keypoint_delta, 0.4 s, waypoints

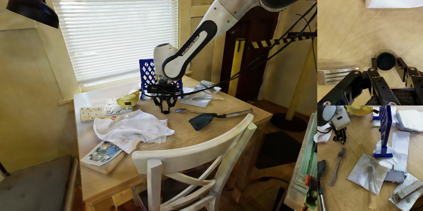R 10 457 774, 1 100 0, -97 1 24, 37. Camera 470, -3 48 88, 100 6 0

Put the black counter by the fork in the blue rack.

R500485500465500509535500491
